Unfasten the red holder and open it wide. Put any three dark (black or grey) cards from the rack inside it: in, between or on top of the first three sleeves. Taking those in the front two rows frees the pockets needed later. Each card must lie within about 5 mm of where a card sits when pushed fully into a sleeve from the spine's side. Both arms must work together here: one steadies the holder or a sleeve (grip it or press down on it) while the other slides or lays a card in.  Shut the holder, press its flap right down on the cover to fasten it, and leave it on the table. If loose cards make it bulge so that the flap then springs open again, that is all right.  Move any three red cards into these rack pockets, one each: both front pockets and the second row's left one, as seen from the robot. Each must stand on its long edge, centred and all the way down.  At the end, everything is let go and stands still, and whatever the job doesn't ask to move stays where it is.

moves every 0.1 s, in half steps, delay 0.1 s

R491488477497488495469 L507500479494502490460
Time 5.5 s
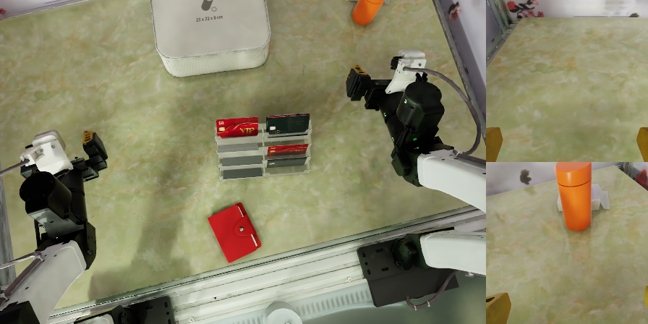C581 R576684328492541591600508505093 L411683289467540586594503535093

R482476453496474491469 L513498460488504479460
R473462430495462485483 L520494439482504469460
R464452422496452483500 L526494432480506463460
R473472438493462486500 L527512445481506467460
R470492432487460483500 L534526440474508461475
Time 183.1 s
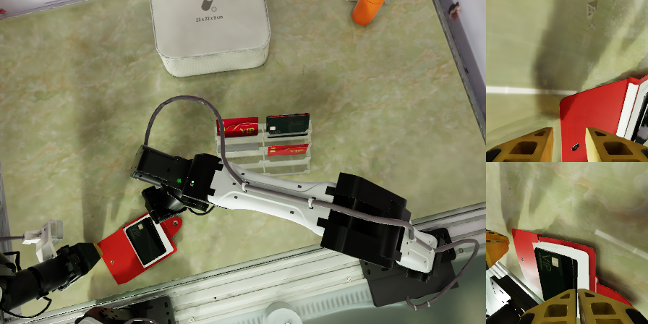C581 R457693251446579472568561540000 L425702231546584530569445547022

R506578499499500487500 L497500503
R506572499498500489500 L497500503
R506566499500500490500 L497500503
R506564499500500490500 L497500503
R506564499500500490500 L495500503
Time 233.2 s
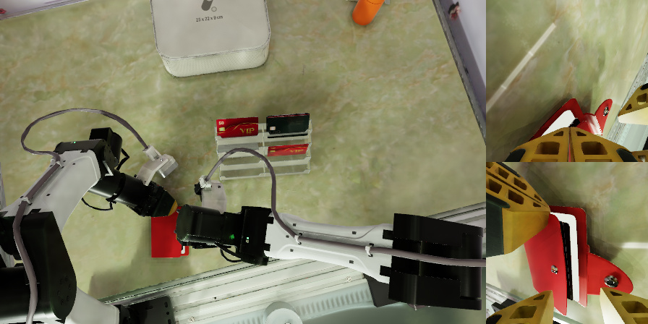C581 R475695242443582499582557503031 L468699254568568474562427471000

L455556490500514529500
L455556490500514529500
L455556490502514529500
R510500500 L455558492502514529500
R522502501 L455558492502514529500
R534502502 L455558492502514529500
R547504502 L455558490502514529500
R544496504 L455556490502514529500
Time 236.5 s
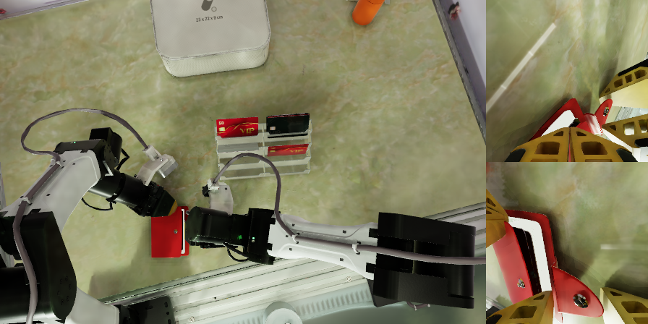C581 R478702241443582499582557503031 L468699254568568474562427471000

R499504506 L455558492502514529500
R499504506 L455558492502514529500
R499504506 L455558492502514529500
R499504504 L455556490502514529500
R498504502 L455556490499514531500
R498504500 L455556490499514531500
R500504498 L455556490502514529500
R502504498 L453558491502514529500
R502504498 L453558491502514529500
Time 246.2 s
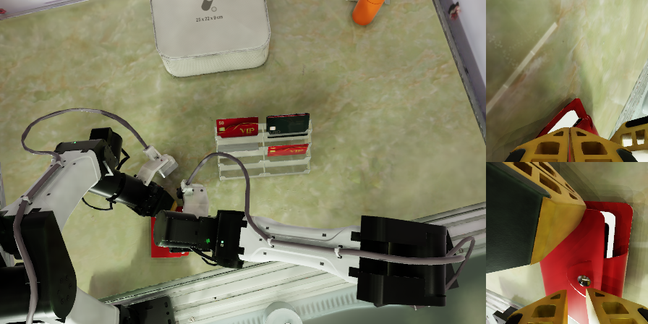C581 R467697240446584498584555503011 L467700254567569474563428470000

R485488505503500507500 L457552492500514527500
R489492504 L457552492500514527500
R491494504 L457552492500514527500
R493498503 L457552492500514527500
R497498503 L457552492502514527500
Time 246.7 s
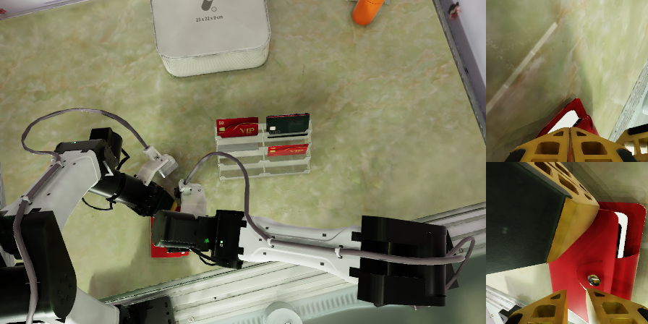C581 R465696240444583498582556503011 L467700254567569474563428470000

L457552492500514527500
L457552492500514527500
L457552492500514527500
L457552492500514527500
R510490500506492493500 L457552492500514527500
R518478500510484490500 L457552492500514527500
R534462504516474483500 L464544494501512523500
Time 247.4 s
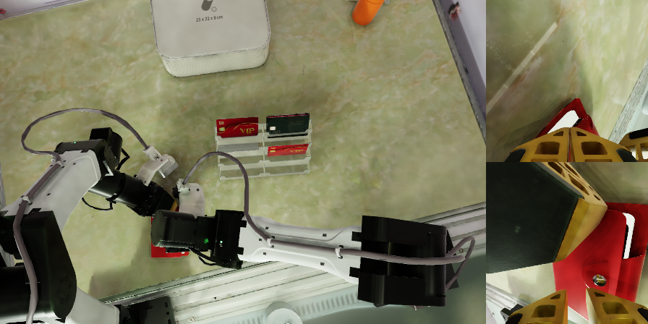C581 R465695240443582498582557505011 L467700254567569474563428470000

R550454507522466476500 L473534494500508518500
R565458519523462470506 L480526496499506512500
R579472532526460465506 L486516497500504508500
R594490546525460461500 L492506498499502504500
R601500552526458459500 L498496500500500502500
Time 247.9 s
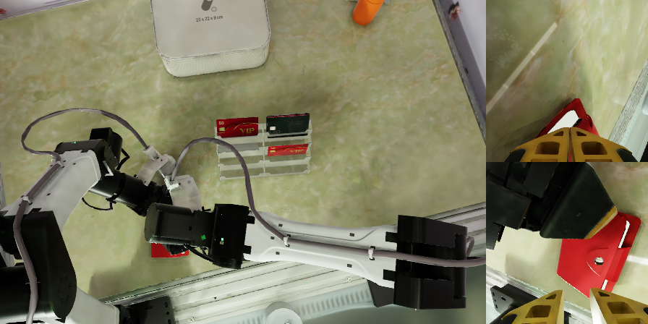C581 R469683243449586499582549530017 L467700254567569474563428470000

R603500552526458459500 L492484500498492502500
R601494552527456461500 L488470499498484502500
R599488551527456463500 L476458499498476502500
R599486553529456463500 L466448496496470501500
R597488553529456463500 L441452489494466501540
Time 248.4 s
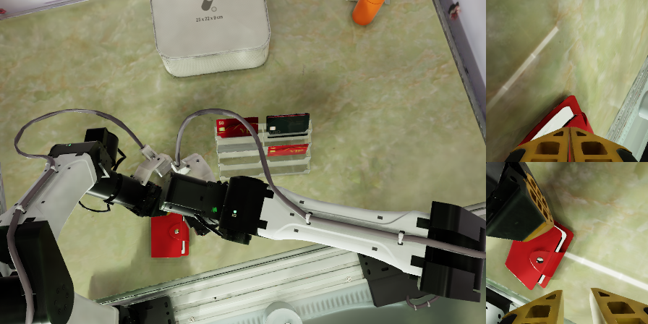C581 R483680253463593502578529556017 L466697255568570479565429473000

R597492551529456463500 L425458477488466499540
R576498536520468468500 L444470469484476498535
R574502533519470469500 L442472464484480496512
R574502533520470468500 L437470461486482497506
R570504528517474471500 L443470462488486499500
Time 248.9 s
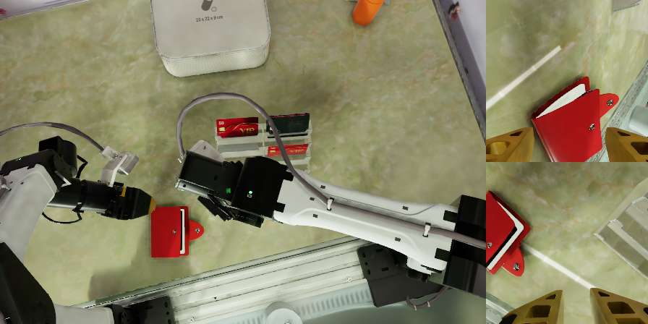C581 R493677262473596509565511575017 L454692256572570493569428488049

R577504532519472469500 L432466464490484500500
R583508533520468468500 L428464463491486502500
R576514526515474469500 L440466468491490502500
R584522527516472465500 L441468470491492504500
R590528527519470461500 L448468468491494504500
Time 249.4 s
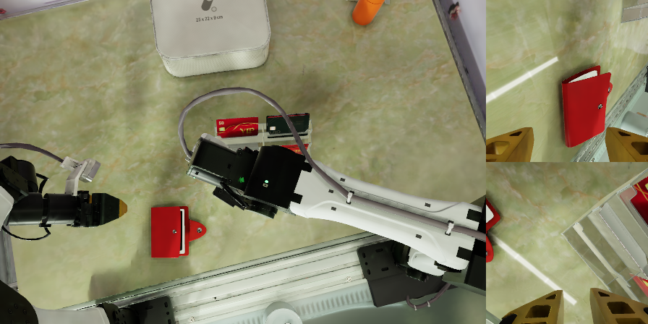C581 R500673268478596517551497586017 L440689254573568504568427501049

R600530531522464458500 L464472469491498502500
R601526535524462458500 L476478472489500502500
R596524536526460459500 L492482473489506502500
R595524534526460459500 L495484476491508502500
R573524523520472466500 L497484477491508502500
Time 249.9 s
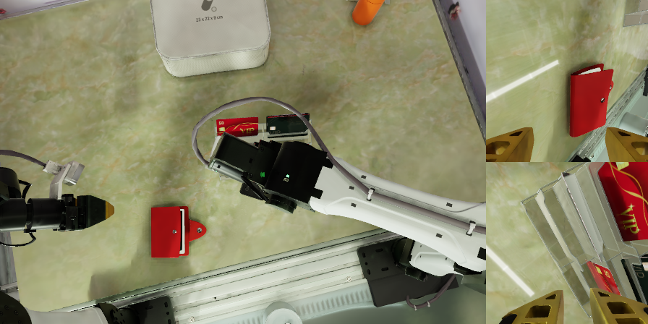C581 R512675274488595527529477593017 L435687253573568507568427504049

R562522524519474469500 L497484479491506502500
R556520525516476473500 L498486481492504500500
R560522524516478473500 L500488484494504501500
R553520520513484478500 L498492489
R546518515511486480500 L499496494
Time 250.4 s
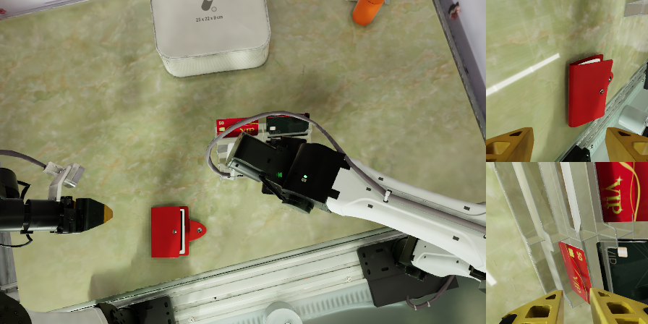C581 R520676278493593536509465593017 L435686250572569503569428504049

R542520514508488481500 L498498498
R542520512509490479500
R544522512509490479500
R545520510508492481500
R545520510506492481500
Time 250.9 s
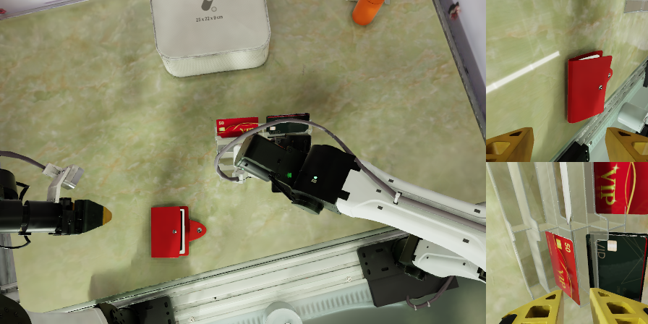C581 R523676281494591541499459591017 L435685250572569502569428505049

R539518509504496484500
R532520505503498486500
R529522500501502486500
R529522498501502488500
R529522498499504487500
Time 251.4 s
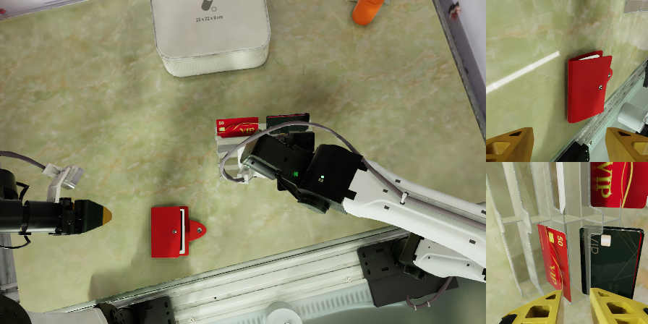C581 R524676282494590543494456590017 L435685250572569502569428505049

R530522496499504487500
R525518498498504489500
R519512498498502491500
R515508499497502493500
R511506498
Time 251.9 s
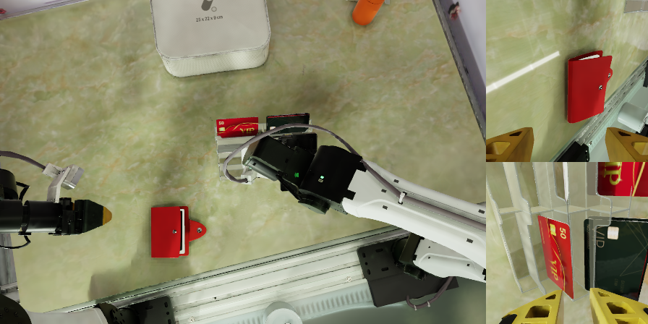C581 R527678282497590544494456590017 L435685250572569502569428505049

R507506497
R505506495
R503506497
R503504497
R500504498
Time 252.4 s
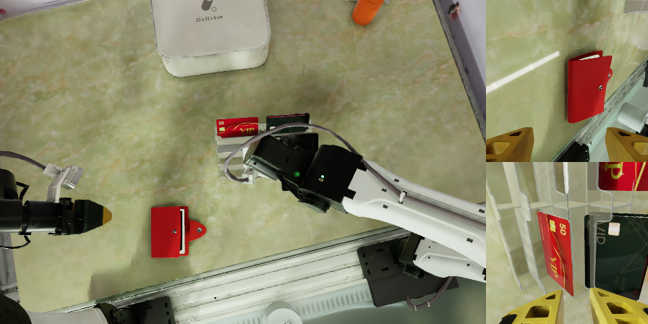C581 R528678282498590544493456590017 L435685250572569502569428505049

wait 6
R497516505
R495532511
R494542517
R491542521
R483532519503500507500
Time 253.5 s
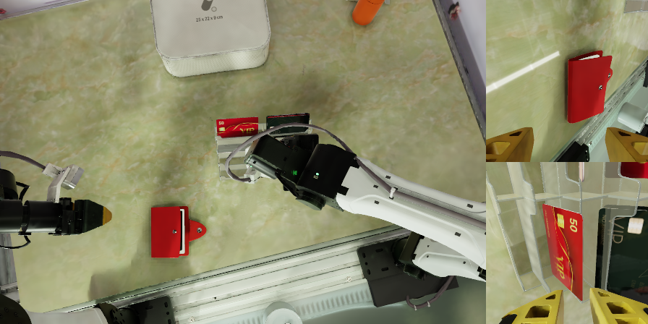C581 R530683282502591542493458591017 L435685250572569502569428505049

R480522516505498507500
R481520512505498507500
R483520511505498507500
R487514505503498507500
R488512499501498504500
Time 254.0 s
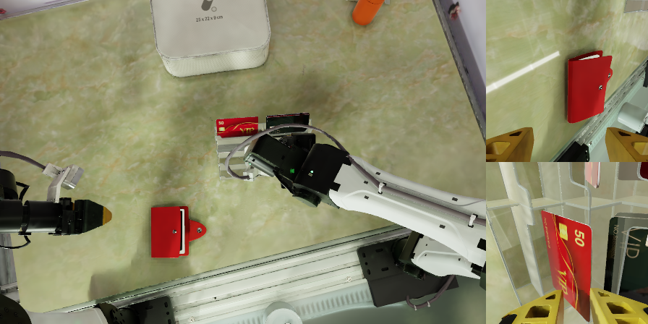C581 R529687284502590543493457590017 L435685250572569502569428505049

R490512491495498505500
R489512485491498504500
R491514477483498504500
R490514471473498502500
R490514465467498503500
R489516459460498503500
R491510467469498503500
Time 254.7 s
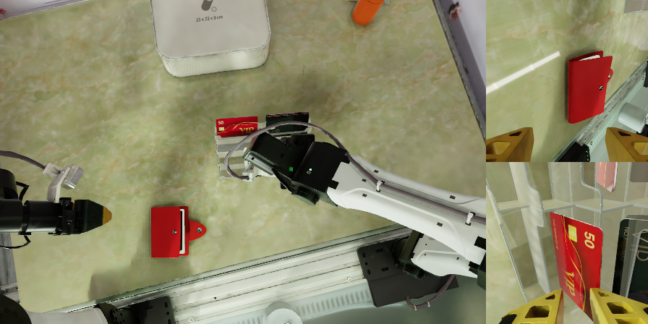C581 R529688282502593537493463593017 L435685250572569502569428505049

R486498480480500506500
R482492490488500508500
R482492496492500508500
R482492498492500506500
R482490498494500507500
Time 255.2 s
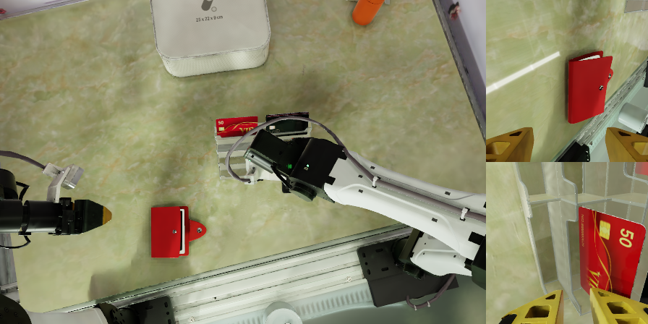C581 R530690279503596528493472596017 L435685250572569502569428505049

R485490505494500507483
R492494508497500503483
R499496506498500502495
R503498503
R503484497
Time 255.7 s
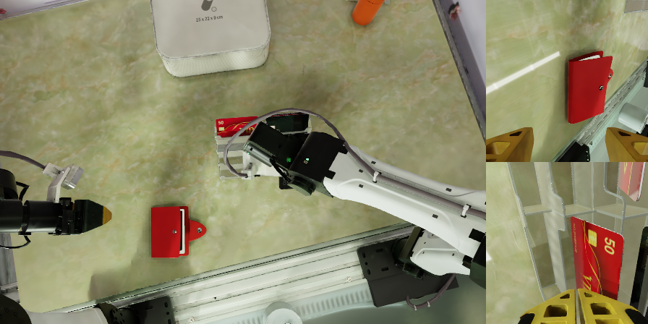C581 R528688280500596526495474596000 L435685250572569502569428505049

R502470492
R499452487
R498436483
R499434479493498503500
R502434474487498503500
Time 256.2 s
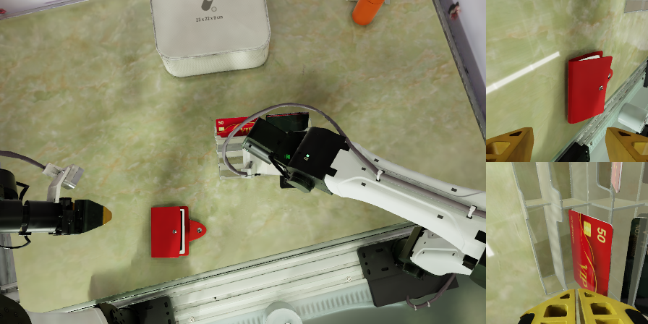C581 R528684280502597525494476597000 L435685250572569502569428505049

R502458472477498503500
R506484473473500502500
R506502475473498500500
R506512483482498500500
R503518488488496499500
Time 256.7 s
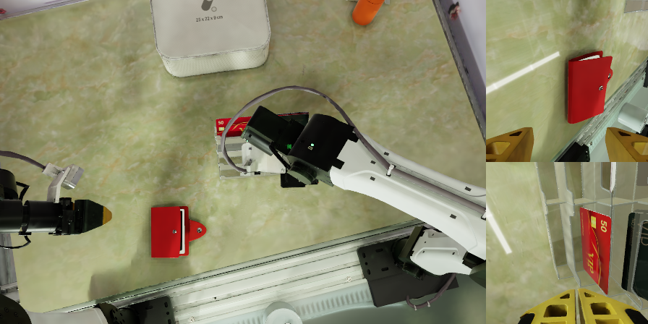C581 R528679277501599513496487599000 L435685250572569502569428505049

R500518490494496501500
R502522492496496499500
R503526495
R503526495
R501522496
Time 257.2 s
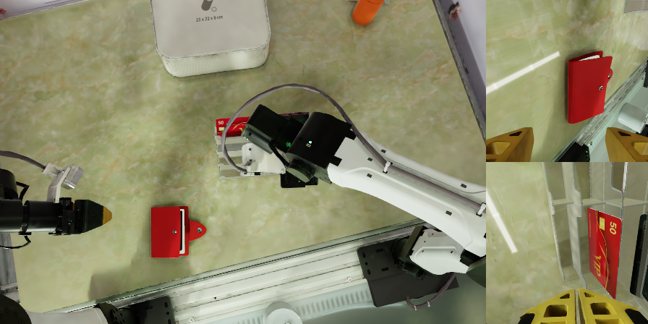C581 R528680276501599510496490599000 L435685250572569502569428505049

R501518496
R501516496
R501516496
R501516496
R501512496
